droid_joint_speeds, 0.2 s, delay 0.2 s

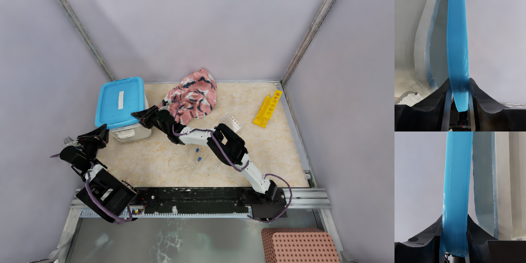R joints 59 136 100 36 4 92, 343 293 216, 58 81 -1, -5 2 -100, 17. L joints 55 62 16 42 52 -87, 279 428 212, 100 6 -6, 6 1 100, 19. Camera -108 -23 859, 48 3 -87, 0 -100 -3

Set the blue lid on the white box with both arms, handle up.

[0.00, -0.01, 0.01, -0.04, 0.01, 0.02, 1.00, 0.00, 0.01, 0.00, 0.01, 0.00, 0.00, 1.00]
